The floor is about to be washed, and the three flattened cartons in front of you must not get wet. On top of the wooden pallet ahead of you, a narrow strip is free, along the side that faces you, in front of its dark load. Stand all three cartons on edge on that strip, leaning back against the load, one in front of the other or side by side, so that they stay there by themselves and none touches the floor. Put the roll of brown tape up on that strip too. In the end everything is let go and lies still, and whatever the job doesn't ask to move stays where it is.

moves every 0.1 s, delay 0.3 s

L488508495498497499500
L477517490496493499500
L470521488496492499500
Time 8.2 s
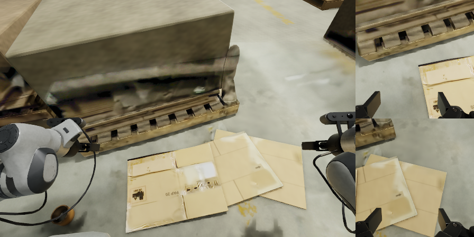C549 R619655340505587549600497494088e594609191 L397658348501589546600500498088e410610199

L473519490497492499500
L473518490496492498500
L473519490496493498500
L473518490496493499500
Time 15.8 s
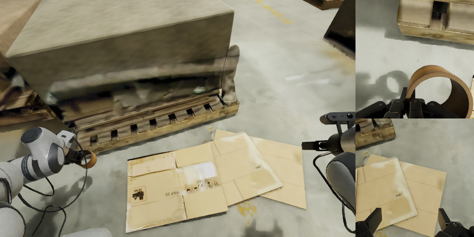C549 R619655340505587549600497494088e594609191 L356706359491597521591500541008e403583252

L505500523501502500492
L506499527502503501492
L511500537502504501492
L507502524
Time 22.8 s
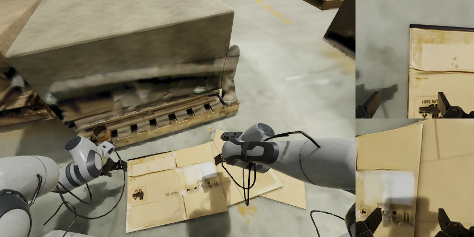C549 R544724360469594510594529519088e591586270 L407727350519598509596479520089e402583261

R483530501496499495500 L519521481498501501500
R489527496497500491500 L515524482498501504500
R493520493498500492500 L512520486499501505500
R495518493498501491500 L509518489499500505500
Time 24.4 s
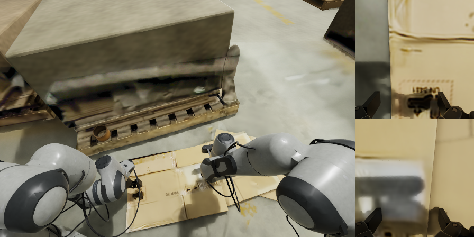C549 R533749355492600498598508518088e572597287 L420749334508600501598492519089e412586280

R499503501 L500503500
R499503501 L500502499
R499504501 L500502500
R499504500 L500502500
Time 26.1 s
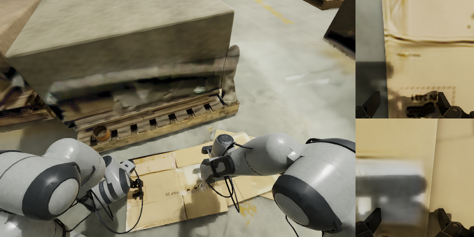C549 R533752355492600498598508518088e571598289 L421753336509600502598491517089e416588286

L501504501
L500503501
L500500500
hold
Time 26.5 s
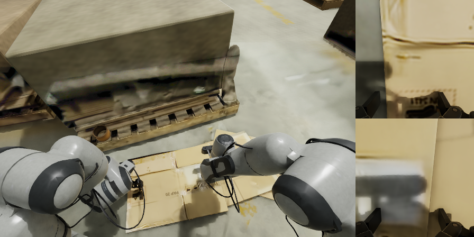C549 R533752355492600498598508518088e571598289 L421754336512599502598488517089e416589289

hold
hold
hold
R497500502 L503500501
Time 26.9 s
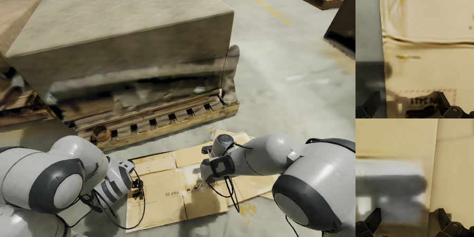C549 R533752355492600498598508518088e571598289 L421754336512599502598488517089e416589289

R494499504500501501500 L505500502
R491499503500501502500 L508499502
R492498499500501503500 L510500502
R492498497 L510500502
R491497497499500502500 L511500503
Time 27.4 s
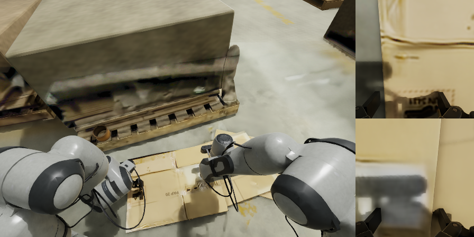C549 R531752356491600498598509517088e570599289 L422754337511599502598488517089e417589289

R490484498499499508500 L511486505502500493500
R489472499499499513500 L512473506505500486500
R488458502501499518500 L511458511508501481500
R487456501502499518500 L508456513510502482500
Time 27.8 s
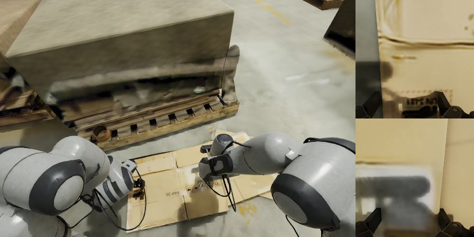C549 R530751356488599498598512516089e572598289 L423754337512599502598488517089e416588287

R485455508505498518500 L506454519511503485500
R484453514507498517500 L506452524513503486500
R482453520510498516500 L504452529515503490500
R480454523512497514500 L503454531516504492500
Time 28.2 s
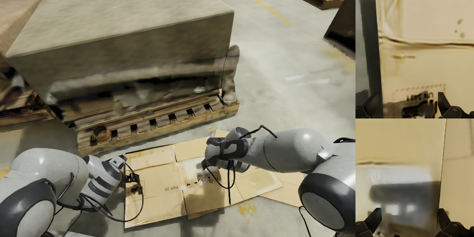C549 R529738360469595502594530517089e581593285 L423741341530595512594468514089e410584271

R478457528514497511500 L502457535517503496500
R478459530515496509500 L502459537517502497500
R477462533516496508500 L501462538517502499500
R477464534516497508500 L501463539518502499500
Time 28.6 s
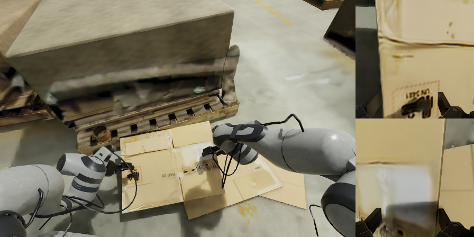C549 R527718373449584518585545527089e587589278 L419719355542584534589455501089e404583253

R475467537517497507500 L500465540518501500500
R475469538517496506500 L500467539518500501500
R477475533514496505500 L503474533515500501500
R478478527512496505500 L504478528513501500500
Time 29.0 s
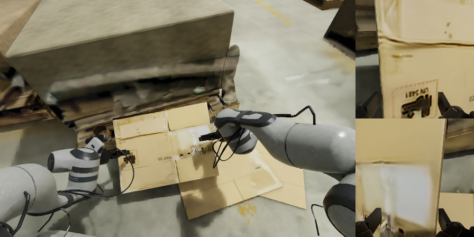C549 R523704387443574535581544539089e587588277 L416705369542575552590457490089e402584249

R478480523511496505500 L504481525512501500500
R478479525512496505500 L504479526513501501500
R478480526512496505500 L505480526513500501500
R478481524512496505500 L505481525513500501500
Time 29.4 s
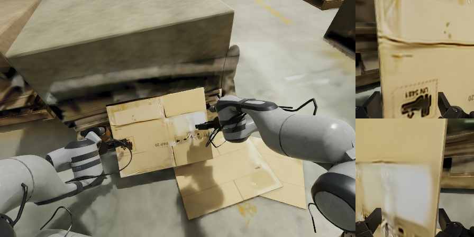C549 R518693405438561549577536552089e586591284 L411693384538561569592464482089e401583252

R478481524512496505500 L504481525513501501500
R478480524513495505500 L504481525513501502500
R478481524512495505500 L505482524513500502500
R479481524512496505500 L506482524513500502500
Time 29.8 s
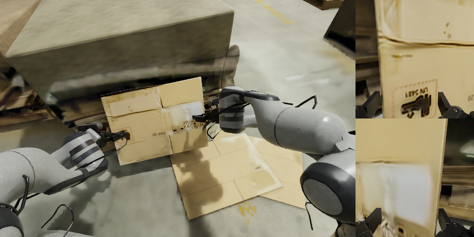C549 R515687416435551557575530559089e585594289 L409687392534551579593470479089e402583255

R478480524513496505500 L505481524513500502500
R478481521512496505500 L505483522512500502500
R479482521512495505500 L506483521513500503500
R478479522514495506500 L505481522515501504500
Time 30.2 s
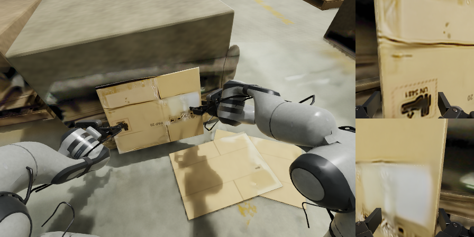C549 R511680429431537562572522566089e584598296 L406680402530537588595479476089e403583259

R479481517512496505500 L506483518512501503500
R480488516509497504500 L507490519509501502500
R480489517508497503500 L506491522508502502500
R482491512506497503500 L507494518506502501500
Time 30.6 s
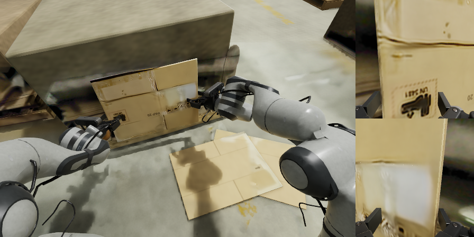C549 R507673442427519566568512572089e583604303 L402672411526519595597489476089e404583264

R483500508503497501500 L507501515502502500500
R483500506502497500500 L508501515
R483500508 L507503518501503499500
R484501505 L508504515501503499500
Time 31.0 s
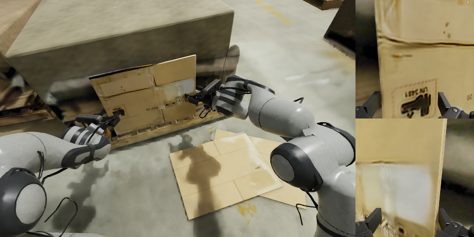C549 R504671450426512566567507574089e581610309 L400670418524512596597494477089e404584271

R485498501 L510500509501503500500
R486498499 L511499507501503500500
R486500499 L511501507501503500500
R486501499 L510503509501503499500
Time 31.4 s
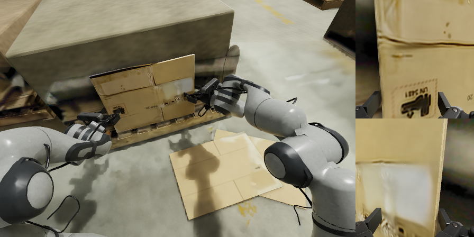C549 R503673455426511566567506574089e580615312 L399673423524511596597493477089e404585276

R486500499 L510501508501503499500
R486499497 L511502506
R486501495 L511504504
R487500494 L512503502
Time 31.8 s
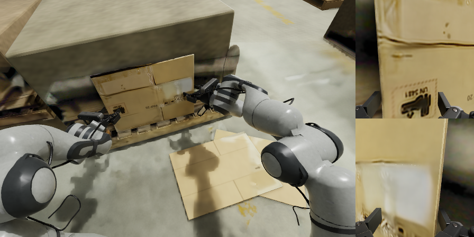C549 R502674457426511566567506574089e579617314 L398674425524511596597494477089e404585279

R487500493 L512503501
R487500492 L512503501
R487500492 L512503501
R487500492 L512503501
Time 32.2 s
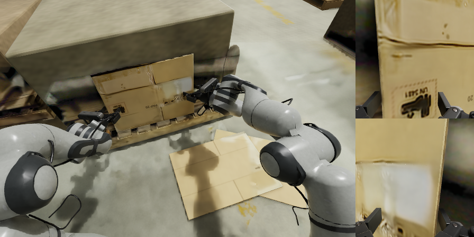C549 R502675458426511566567506574089e579618315 L398674426524510597597494476089e404586280

R487500492 L512503501
R487500492 L512503501
R487500492 L512503501
R493500494 L507504499
R498501496 L502504497
R506500496 L495503492
R515499497 L488501489
R523495488499499500500 L490497480499501500500
R524495476498499500500 L501497471497502499500
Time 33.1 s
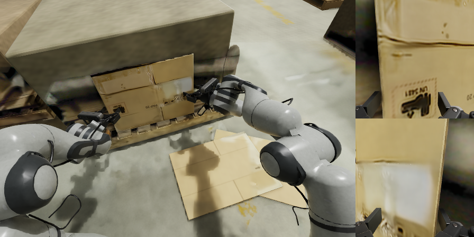C549 R503675458425511565566506575089e580618315 L398675425526511596597493475089e403585280

R517497473 L507498473497501499500
R518500477497499498500 L508500478495502499500
R523505479495500497500 L510506481491503498500
R520503481495499497500 L510504485492503498500
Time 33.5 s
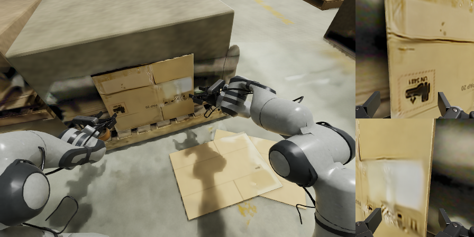C549 R510676454425512565566508575089e583613312 L395675418527513595596493474089e403584274

R519504482494499497500 L513504488491502497500
R522511482492499496500 L518511489487503496500
R521510484493500496500 L516509491488503497500
R520507483493500496500 L514506491489502497500
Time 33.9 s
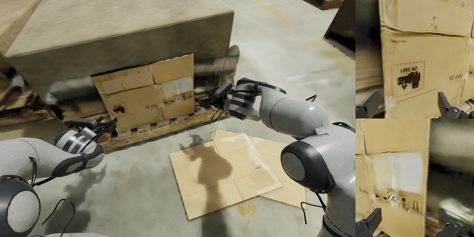C549 R519677445426518564566510574089e587605306 L398676409529522593595489472089e403583266

R521511482491500495500 L517511488487502496500
R521511483492499496500 L519510489488503496500
R522509484493500497500 L518508489489502496500
R524512482491500496500 L519513486488501496500
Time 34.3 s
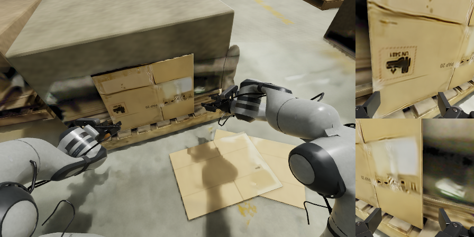C549 R528684438428532561568516572089e589601301 L405681404534538586594478473089e404583263

R522511481492500495500 L521512487488501497500
R522509482492500496500 L520510488488501497500
R524513482491501496500 L520512486487500496500
R524514482491500495500 L522514485488500496500
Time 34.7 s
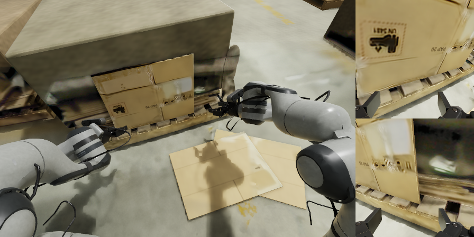C549 R538690431430543557569521569089e591598297 L413686399538551577592469475089e405583261

R523511482491501495500 L523512486489500497500
R524513481491501495500 L524514485488499497500
R525514481491501495500 L525515485487499497500
R525514482491501495500 L525516485488499498500
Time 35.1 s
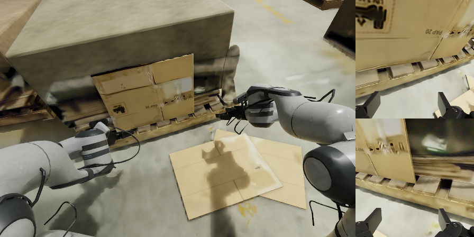C549 R548696425434554552572525565089e593596294 L422692393541562567590460482089e405583261

R524514481491501495500 L525517484488498498500
R525514480491502495500 L527518484488498499500
R516507488494501497500 L516509491493499500500
R514507489495501497500 L514510492493498500500
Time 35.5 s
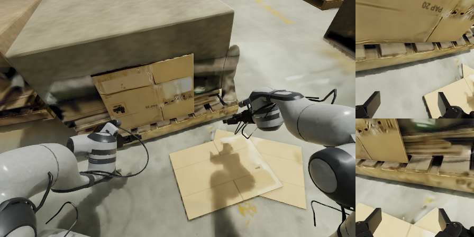C549 R557702418439564547575528560089e594594292 L431697387542570557589455490089e406583261

R518511486493502496500 L521514487491498499500
R526516481491502494500 L530519483488498500500
R515507487494501496500 L517510491493498500500
R513506488495501497500 L516510491494499500500
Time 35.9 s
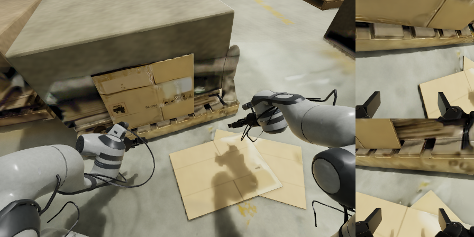C549 R566708412445573540579530554089e595593290 L440704380541578547588453500089e408583262

R517511486493501496500 L522514487492498500500
R524516483492502494500 L529519483489498502500
R514508489494501497500 L518512491493498502500
R513509489495501497500 L516511491494499501500
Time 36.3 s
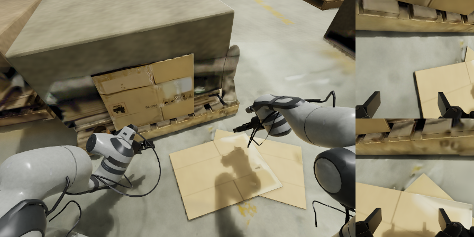C549 R574714406450580534582530549089e596593290 L449710375540583539588454507089e411583265

R518512487494501495500 L521514488493498501500
R523516484492502494500 L529518484491498503500
R513509490495502496500 L519511492494499502500
R512508491495501496500 L517511492494499502500
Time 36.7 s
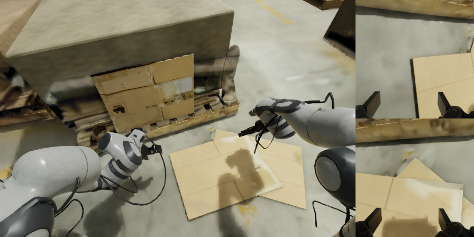C549 R582719401456585528585529545089e597593290 L458716369538588530589457515089e413584268

R516511488494501495500 L521515488493498502500
R521515485493502494500 L529519485492499504500
R513509490495501497500 L519511492495499503500
R511508491495501496500 L516511493495499503500
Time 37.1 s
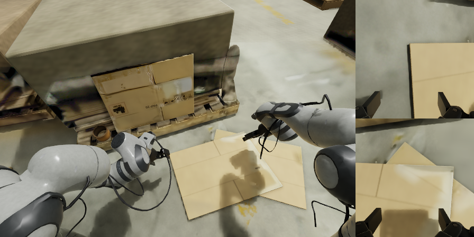C549 R589724396462590522588527540089e597593291 L466722363534592521590462521089e416584272

R514511489494502495500 L520515488494499504500
R518516487493502494500 L529520485492499505500
R511510491496501496500 L518512493495499503500
R508511491496501495500 L513514494497500504500
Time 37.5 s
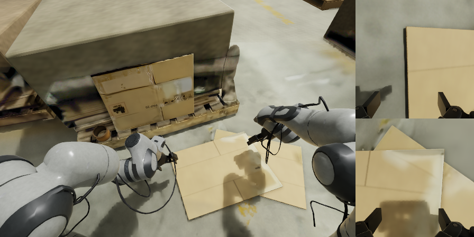C549 R595730392468594515590525535089e597594292 L475728358529595513591468525089e419586277

R508516488494501493500 L514520489496500506500
R510522486493501492500 L521525487495499507500
R506522489494501492500 L516524493497499507500
R502519490495501492500 L508522495499500507500
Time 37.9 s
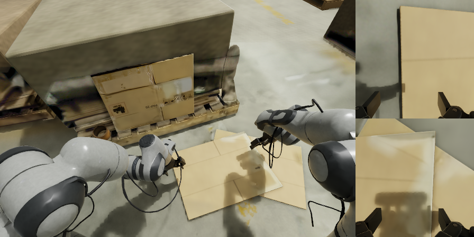C549 R600736388475597508592521532089e596596295 L483734352523597506593476528089e423588284

R501517490496501492500 L507520494500500507500
R501514492497500494500 L507516497500500505500
R503508494497500496500 L503510499500500504500
R501506498 L500509501
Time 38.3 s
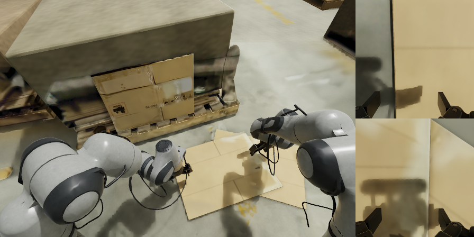C549 R602744383485599500594514529089e594599299 L489743348514599503595486529089e429592291

R500507499500500498500 L500508502499500502500
R499507498 L502509501
R499505498 L501506501
R499502499 L500504501
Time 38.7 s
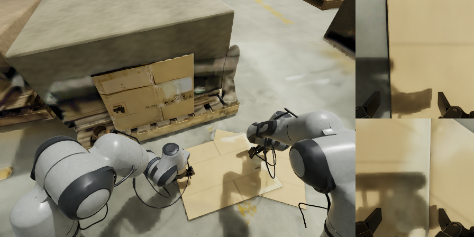C549 R602750381491600497595509529089e591601301 L491749347509600502595491529089e434595294

R499503500 L500504502
R499504500 L500505501
R500503500 L501505501
R500501500 L500504501
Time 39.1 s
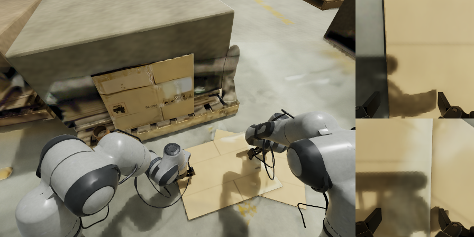C549 R601752381492600497595508529089e590602302 L491751347508600502595491529089e435597295

R500501499 L500503501
R500502499 L500503501
R500502499 L500503501
L500502501
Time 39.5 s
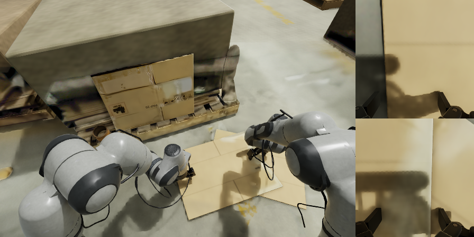C549 R601753381492600497595508529089e590603304 L491753347508600502595491528089e436598296

hold
hold
hold
hold
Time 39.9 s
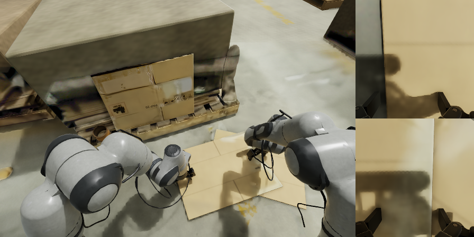C549 R601754381492600497595508529089e590603304 L491754347508600502595491528089e437598297

hold
hold
R498500499 L503501501
R496501498 L506501502
R493501497499500502500 L508500503501500499500
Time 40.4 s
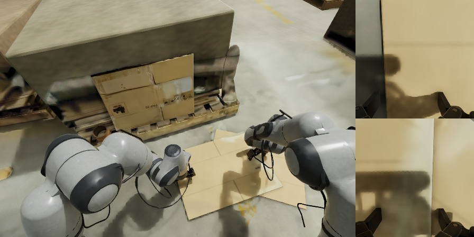C549 R601754381492600497595508529089e590603304 L491754347508600502595492529089e437598297

R491500497 L508499503501500498500
R489499496499500503500 L508499503501499497500
R488499496 L510499503501500497500
R489487498498500506500 L509486506502501494500
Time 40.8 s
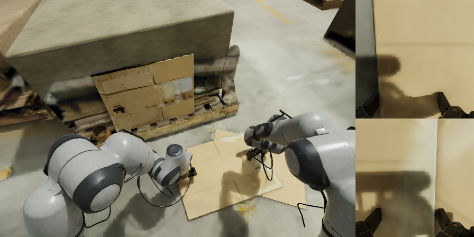C549 R600754380491600497595509529089e590603304 L494754348509600503595491528089e438599297

R487475500497501510500 L508473510504501492500
R484458505497501515500 L504456519507501489500
R482452508498501516500 L503449522508502488500
R478453511499502516500 L499450526509504488500
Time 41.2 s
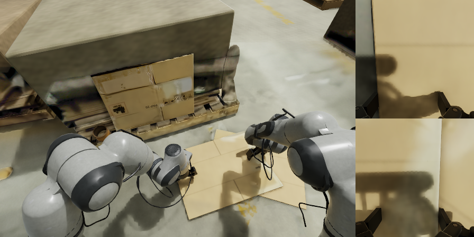C549 R599753380489599497595512529089e591602303 L494753349511599503595488528089e437599298

R476456513501502516500 L496451529510505489500
R473458515504501514500 L493453530511504491500
R470459514505501513500 L491454530512504492500
R464460515506501511500 L485457528513504494500
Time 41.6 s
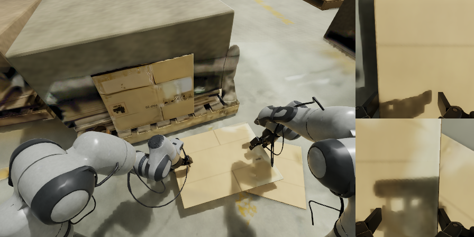C549 R596731386467594499591533526089e598596295 L491732360527595513593470522089e424590289

R460462515508500511500 L482459527513504495500
R454465515510500510500 L477462524513504496500
R451468514510500509500 L475463522513504497500
R453475511509499506500 L477470516511503498500
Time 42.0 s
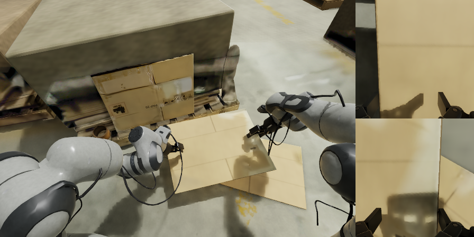C549 R588714395453588510586543528089e600593290 L482715373537589528591459511089e419586278

R458481508507498505500 L483477510509503498500
R460483506507498505500 L486481508509503498500
R470488503504499504500 L495485505506502498500
R468488503504499504500 L494485504506501499500
